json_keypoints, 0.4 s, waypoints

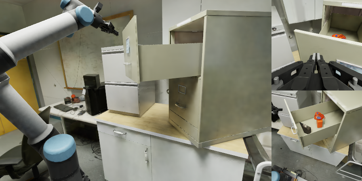R 448 14 725, 81 -37 -46, -41 -91 2, 1. Camera -228 -553 563, 81 53 -23, 54 -84 -6
{"arm": {"points": [350.9, 58.6, 780.2, 451.9, 23.5, 724.6, 443.2, 4.1, 725.1]}}

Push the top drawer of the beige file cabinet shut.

{"arm": {"points": [354.0, 55.6, 761.5, 454.0, 19.5, 704.8, 445.4, 1.4, 704.9]}}
